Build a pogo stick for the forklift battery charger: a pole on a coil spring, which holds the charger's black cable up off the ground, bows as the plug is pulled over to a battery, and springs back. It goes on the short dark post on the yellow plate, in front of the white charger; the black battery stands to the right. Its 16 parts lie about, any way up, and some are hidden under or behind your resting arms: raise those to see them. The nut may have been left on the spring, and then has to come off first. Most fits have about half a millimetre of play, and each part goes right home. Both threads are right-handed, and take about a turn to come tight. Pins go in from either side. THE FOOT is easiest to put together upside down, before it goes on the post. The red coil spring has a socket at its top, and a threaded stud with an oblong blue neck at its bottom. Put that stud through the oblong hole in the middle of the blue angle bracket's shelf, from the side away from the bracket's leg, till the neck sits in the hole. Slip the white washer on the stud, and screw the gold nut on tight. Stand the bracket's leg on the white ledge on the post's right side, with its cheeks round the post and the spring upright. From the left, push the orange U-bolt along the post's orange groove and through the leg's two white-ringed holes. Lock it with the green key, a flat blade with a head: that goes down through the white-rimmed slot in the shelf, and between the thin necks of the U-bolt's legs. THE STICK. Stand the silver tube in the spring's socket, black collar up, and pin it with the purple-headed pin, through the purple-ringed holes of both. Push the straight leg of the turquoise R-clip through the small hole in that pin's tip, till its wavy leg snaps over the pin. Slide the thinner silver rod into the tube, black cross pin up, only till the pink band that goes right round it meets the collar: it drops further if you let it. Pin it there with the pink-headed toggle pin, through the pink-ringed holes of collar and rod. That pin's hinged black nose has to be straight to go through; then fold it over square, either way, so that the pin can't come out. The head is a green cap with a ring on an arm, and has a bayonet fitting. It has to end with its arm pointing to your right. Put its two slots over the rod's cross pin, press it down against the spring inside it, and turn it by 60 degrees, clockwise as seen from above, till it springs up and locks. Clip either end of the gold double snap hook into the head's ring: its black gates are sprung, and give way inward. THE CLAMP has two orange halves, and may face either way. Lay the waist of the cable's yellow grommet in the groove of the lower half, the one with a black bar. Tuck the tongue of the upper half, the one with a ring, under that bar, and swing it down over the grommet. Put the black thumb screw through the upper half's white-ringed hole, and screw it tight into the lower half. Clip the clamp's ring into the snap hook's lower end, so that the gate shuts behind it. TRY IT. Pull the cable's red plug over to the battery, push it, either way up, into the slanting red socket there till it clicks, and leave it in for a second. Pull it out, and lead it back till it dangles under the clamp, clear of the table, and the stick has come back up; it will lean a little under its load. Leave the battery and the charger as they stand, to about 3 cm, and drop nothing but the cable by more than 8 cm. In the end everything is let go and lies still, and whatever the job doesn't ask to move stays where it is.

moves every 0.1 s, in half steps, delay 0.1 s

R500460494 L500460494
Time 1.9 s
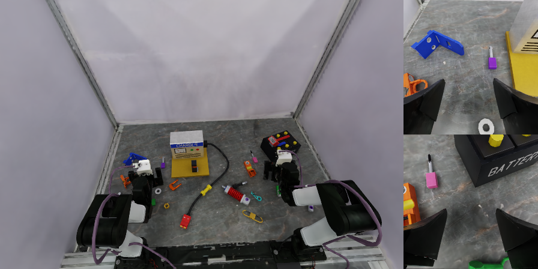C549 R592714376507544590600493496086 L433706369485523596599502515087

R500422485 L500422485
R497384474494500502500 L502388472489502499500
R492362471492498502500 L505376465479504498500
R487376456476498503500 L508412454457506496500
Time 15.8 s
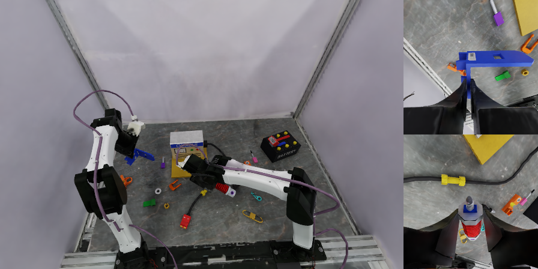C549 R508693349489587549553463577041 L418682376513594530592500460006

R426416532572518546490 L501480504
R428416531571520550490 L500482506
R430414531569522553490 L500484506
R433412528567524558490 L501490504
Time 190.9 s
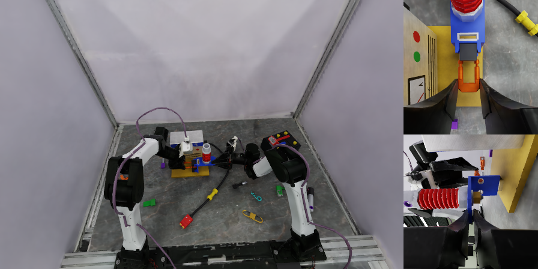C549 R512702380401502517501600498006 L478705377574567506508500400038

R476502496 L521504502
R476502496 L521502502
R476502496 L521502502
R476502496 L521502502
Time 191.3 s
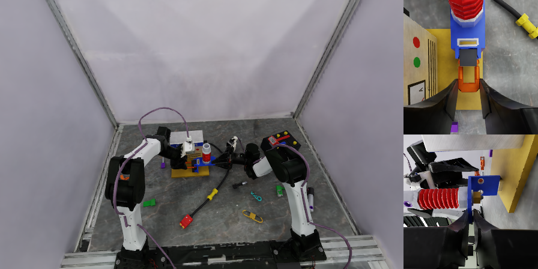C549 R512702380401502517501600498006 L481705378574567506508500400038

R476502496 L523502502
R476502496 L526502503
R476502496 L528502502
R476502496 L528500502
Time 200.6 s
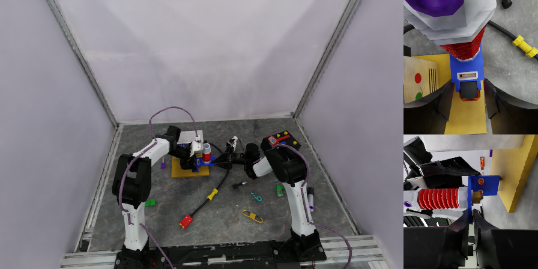C549 R512702380401502517502600498006 L493704378579562502501501400053

R476502496 L377448442498496551500
R476502496 L398446421500500565500
R476502496 L412450413498502571500
R476502496 L416474412495500576500
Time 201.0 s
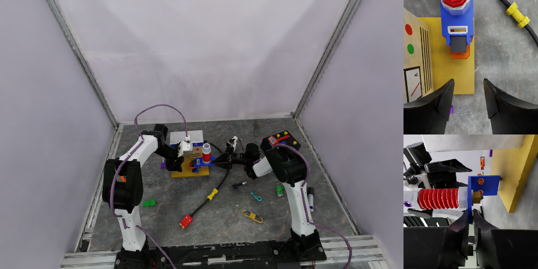C549 R512702380401502517502600498006 L474699372565576502507497400053

R476502496 L418496409492498579500
R476502496 L417516407490496580500
R476502496 L416528404488492581500
R476502496 L415538406488490582500
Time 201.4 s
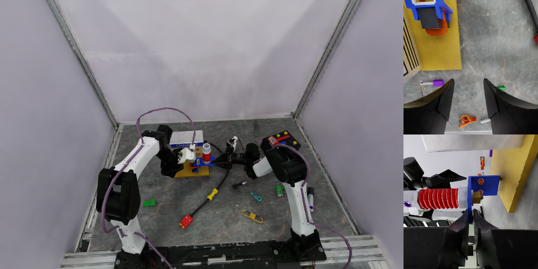C549 R512702380401502517502600498006 L466697361538593500505498400053

R476502496 L414544410490488582500
R476502496 L410554413495488583500
R476502496 L407560416497488582500
R476502496 L403568424502490580500
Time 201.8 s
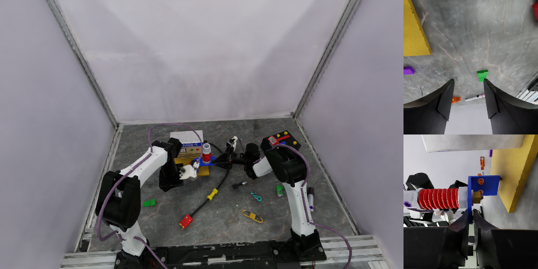C549 R512702380401502517502600498006 L457706347504600491508491401053

R476502496 L402574435506490579500
R476502496 L424550461511492559500
R476502496 L447524488512494540500
R476502496 L469502509513496523500
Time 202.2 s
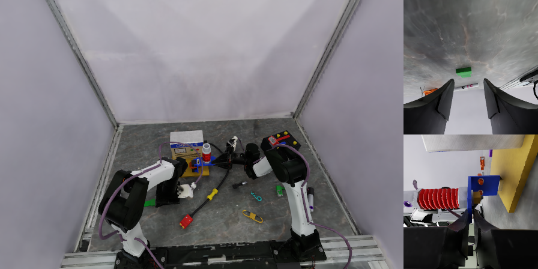C549 R512702380401502517502600498006 L448716335475596487513490401053

R476502496 L477498507511498518500
R476502496 L477498500506500515500
R476502496 L479498498504500515500
R476502496 L482498495503500512500
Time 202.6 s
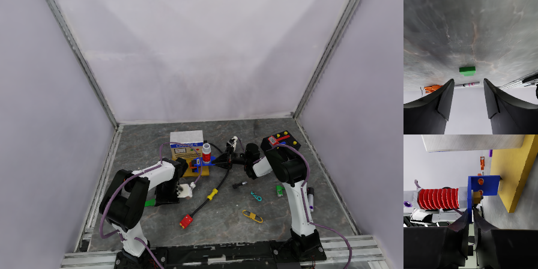C549 R512702380401502517502600498006 L446717337471595491515495401053

R476502496 L486498496501500510500
R476502496 L493498496
R476502496
R476502496
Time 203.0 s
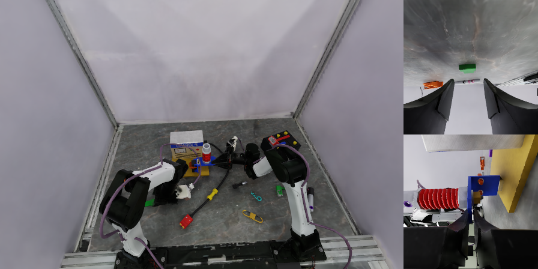C549 R512702380401502517502600498006 L444716337466594492515497401053

R476502496
R476502496
R476502496 L493510498502498491500
R476502496 L489518499502494487500
R476502496 L490518501504494486500
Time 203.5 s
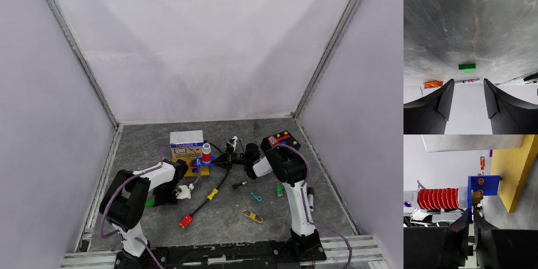C549 R512702380401502517502600498006 L444717336466594491515497401053

R476502496 L495516510508496483500
R476502496 L502514514510498483500
R476502496 L502514514508500483500
R476502496 L504510513506500486500
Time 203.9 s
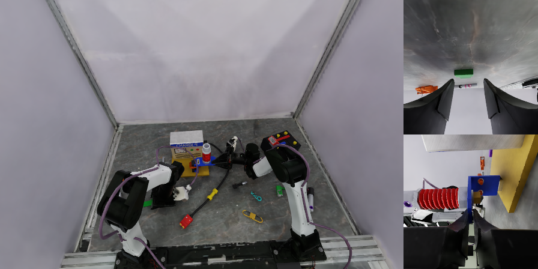C549 R512702380401502517502600498006 L441720334469595491519496402053

R476502496 L504510515507502488500
R476502496 L506512513505502490500
R476502496 L503516512506502492500
R476502496 L503512512504502493500
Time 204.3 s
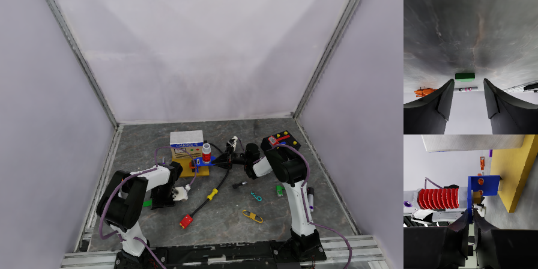C549 R512702380401502517502600498006 L441722335471595492520498402053

R476502496 L503508510504502493500
R476502496 L505504511502502493500
R476502496 L505504509502502493500
R476502496 L504502507500502494500
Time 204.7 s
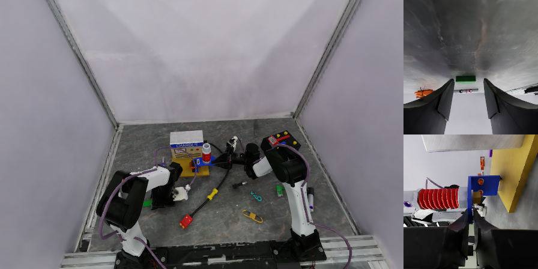C549 R512702380401502517502600498006 L441723335471596493520499402053

R476502496 L504502507500502494500
R476502496 L504502505500502494500
R476502496 L504500505
R476502496 L504500505
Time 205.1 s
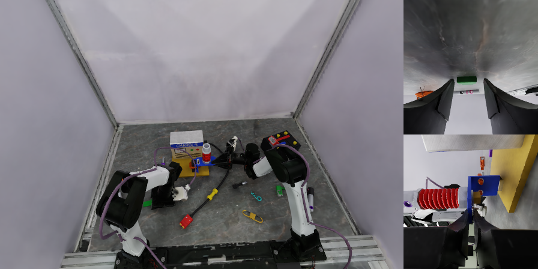C549 R512702380401502517502600498006 L441723336473596493519498402053

R476502496 L501498504
R476502496
R476502496
R476502496
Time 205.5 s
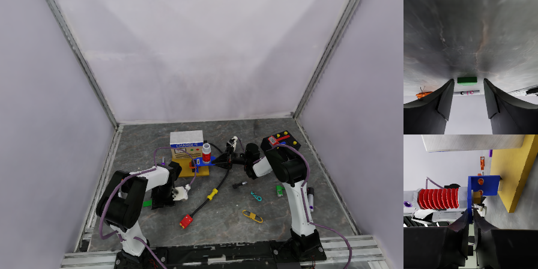C549 R512702380401502517502600498006 L441724336473596493518498402053

R476502496
R476502496
R476502496
R476502496 L502498501502500499460
R476502496 L501498502502500499460
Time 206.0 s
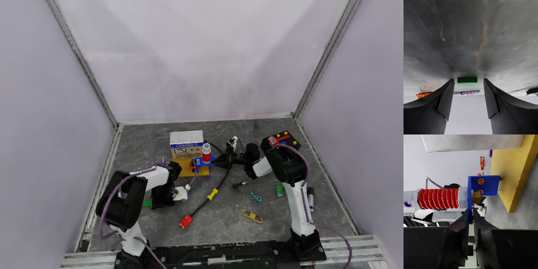C549 R512702380401502517502600498006 L441724336474596493518498402048

R476502496 L501498502502500499460
R476502496 L500498500500500500470
R476502496 L500498500500500500470
R476502496 L500498500501500502470
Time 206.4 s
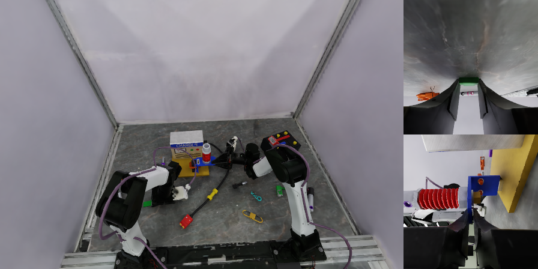C549 R512702380401502517502600498006 L441723336475596494518498402031

R476502496
R476502496
R476502496 L508456506500500494490
R476502496 L517414514502500487490
R476502496 L540382532505502467490
R476502496 L561374545507504452490
R476502496 L572390542502508441490
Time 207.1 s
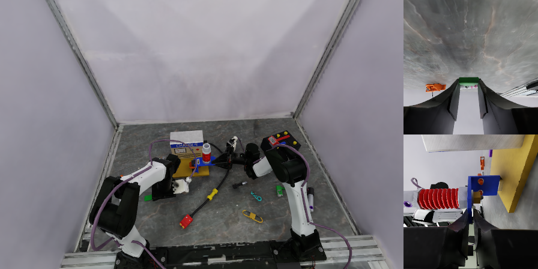C549 R512702380401502517502600498006 L445712342483599500519503402031

R476502496 L579408535496510437490
R476502496 L585420536496512435490
R476502496 L591424540499512432490
R476502496 L596434543500512429490
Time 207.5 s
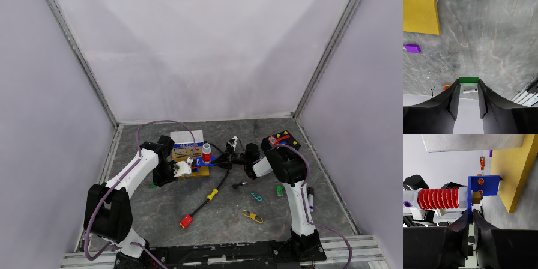C549 R512702380401502517502600498006 L455695350513599506517504402031

R476502496 L599446546498512428490
R476502496 L602458550499512425490
R476502496 L603462555501512425490
R476502496 L606466559505512424490
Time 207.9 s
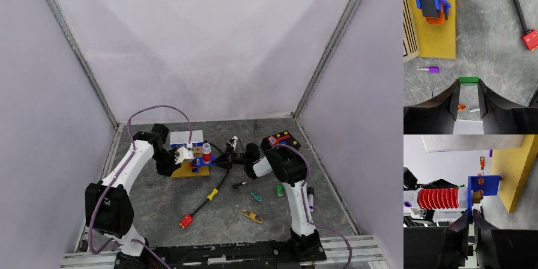C549 R512702380401502517502600498006 L465687357539592508515502401031

R476502496 L607464569511512422490
R476502496 L610470577512512419490
R476502496 L609472581514510419490
R476502496 L607478583515510416490
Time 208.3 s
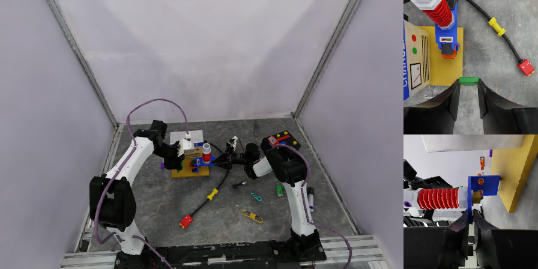C549 R512702380401502517502600498006 L477684363566575507512499401031

R476502496 L604484580515508416490
R476502496 L587506562507508429490
R476502496 L570524548500508444490
R476502496 L547518534499506461490
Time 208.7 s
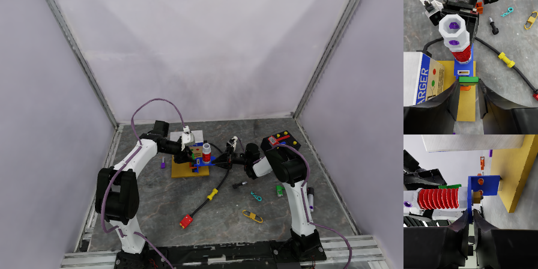C549 R512702380401502517502600498006 L491684375588546510510503401031

R476502496 L533508520500506473490
R476502496 L521498508499506482490
R476502496 L518498503498506486490
R476502496 L514504498495506489490
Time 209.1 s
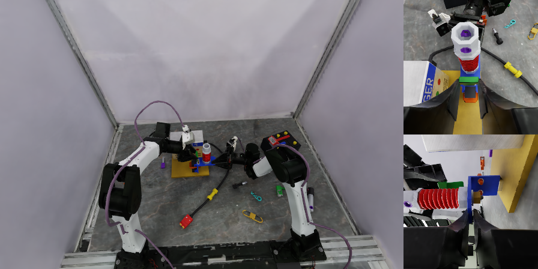C549 R512702380401502517502600498006 L494685378592537511510503401031

R476502496 L512508499495504491490
R476502496 L510510497496504493490
R476502496 L506510498496502495490
R476502496 L503508497
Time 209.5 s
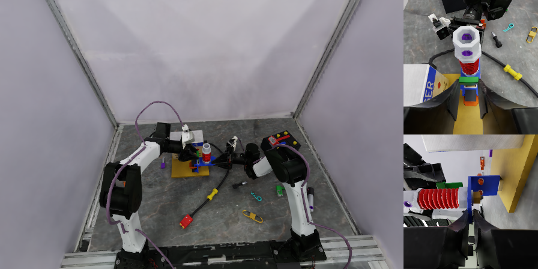C549 R512702380401502517502600498006 L495684379594533509509502400031

R476502496 L501506498
R476502496
R476502496
R476502496
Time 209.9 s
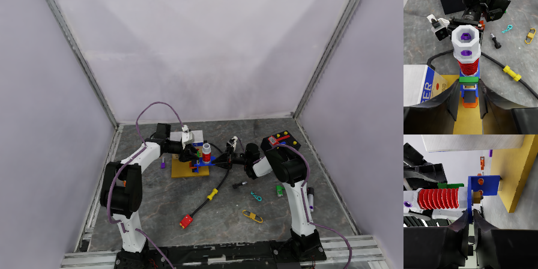C549 R512702380401502517502600498006 L496685379594532508508501400031

R476502496 L498504499499500504490
R476502496 L498506499
R476502496 L496508499502500506490
R476502496 L496510499502500508490
R476502496 L496508499502500508490
R476502496 L496508501502498508490
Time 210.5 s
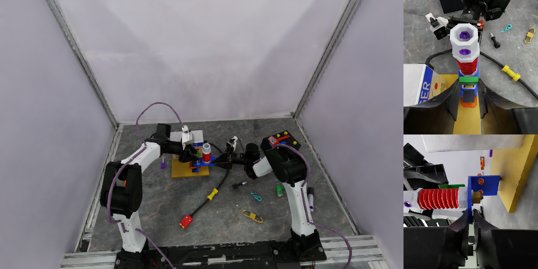C549 R512702380401502517502600498006 L495686378594532508508500400031

R476502496 L497506503504498505490
R476502496 L497506503504498505490
R476502496 L497506503504498505490
R476502496 L497504503504498505490
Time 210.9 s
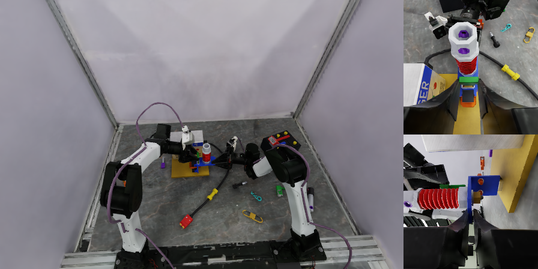C549 R512702380401502517502600498006 L495686378594533508508500400031

R476502496 L499502502
R476502496
R476502496
R476502496
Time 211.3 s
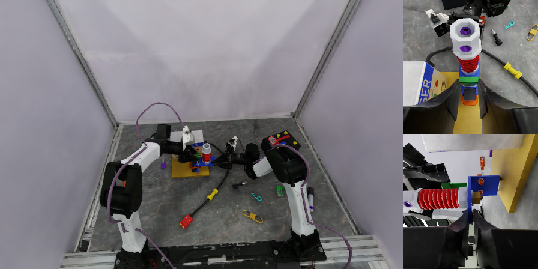C549 R512702380401502517502600498006 L495687379593535509509502400031

R476502496 L501498498
R476502496 L499496498
R476502496 L499498498
R476502496
R476502496
R476502496
R476502496 L499500498
R476502496 L500504500
R476502496 L500508500499500498490
R476502496 L501510502
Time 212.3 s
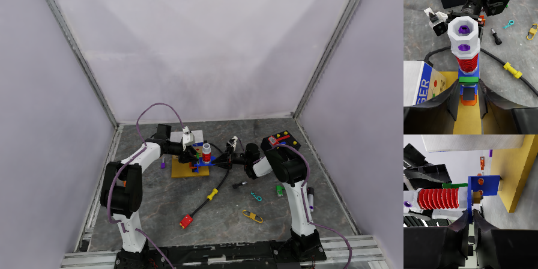C549 R512702380401502517502600498006 L495687378593535509509501400031

R476502496 L501512504499502498490
R476502496 L501514504
R476502496 L501514504
R476502496 L501514504
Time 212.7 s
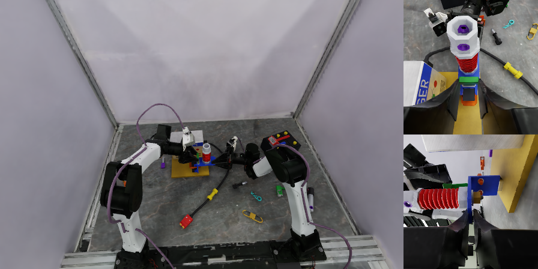C549 R512702380401502517502600498006 L495688378593535509509502400031

R476502496 L501514502
R476502496 L501514502
R476502496 L501514504
R476502496 L501512504
R476502496 L501510502
R476502496 L498504501
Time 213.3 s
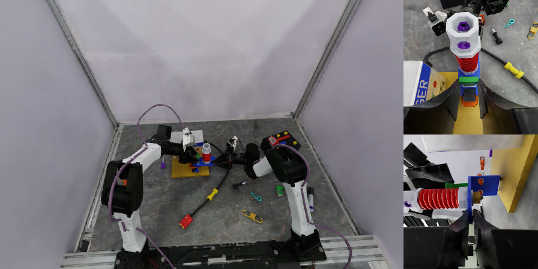C549 R512702380401502517502600498006 L495689378594534508508502400031

R476502496
R476502496 L500496500
R476502496 L500496500
R476502496 L499496498
R476502496 L498496501
R476502496 L500496500
R476502496 L499496498
R476502496 L499496498
R476502496 L500496500
R476502496 L500502500498500501490
R476502496 L502508499496500501490
R476502496 L500514500
R476502496 L501520502494500500490
R476502496 L499526502492500500490
R476502496 L501532502492500500490
R476502496 L501532502494500502490
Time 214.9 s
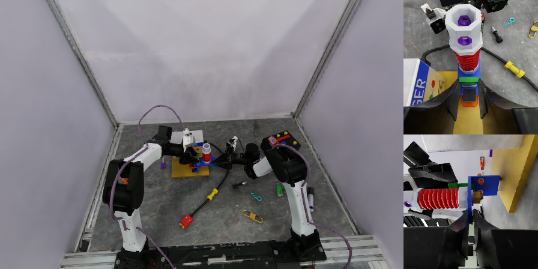C549 R512702380401502517502600498006 L495691379593535508508501400031

R476502496 L502528499
R476502496 L500522500
R476502496 L500526500
R476502496 L500532500
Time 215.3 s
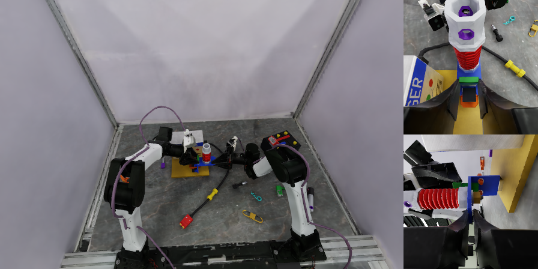C549 R512702380401502517502600498006 L495693379593535507508499400031

R476502496 L500530500
R476502496 L500526500
R476502496 L500520500
R476502496 L500518500
